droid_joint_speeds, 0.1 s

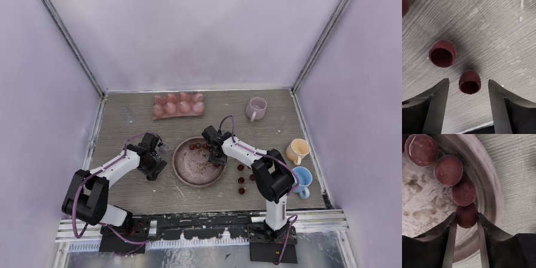R joints 38 113 78 -44 12 48, 306 -76 34, 27 -5 -96, -20 -98 -1, 28. L joints -18 86 46 -40 3 17, 230 235 40, 16 -10 -98, -57 -82 -1, 55. Camera -105 -13 1002, 50 2 -86, 5 -100 0

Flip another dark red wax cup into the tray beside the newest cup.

[0.00, 0.01, 0.02, 0.00, 0.00, 0.00, 0.74, 0.00, 0.00, 0.00, 0.02, 0.00, 0.00, 0.38]
